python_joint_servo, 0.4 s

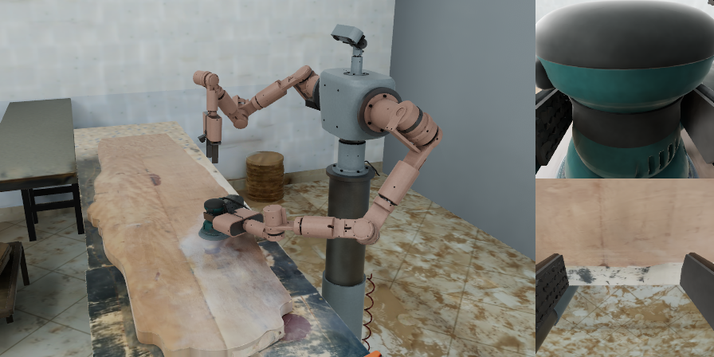R joints -41 58 79 -101 48 138 23, 434 -414 202, 4 0 -100, 1 -100 0, 82. L joints 52 86 -37 -60 -122 27 94, 527 -33 116, 38 -92 -9, -93 -38 0, 65. Camera 949 1673 886, -32 -88 -34, -94 34 0
right.servo_j([-0.721, 1.020, 1.380, -1.764, 0.837, 2.405, 0.396])
right.gripper.move(0.082)
left.servo_j([0.908, 1.500, -0.652, -1.043, -2.137, 0.469, 1.636])
left.gripper.move(0.065)

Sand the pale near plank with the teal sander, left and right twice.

left.servo_j([0.911, 1.443, -0.658, -1.076, -2.141, 0.486, 1.618])
left.gripper.move(0.024)
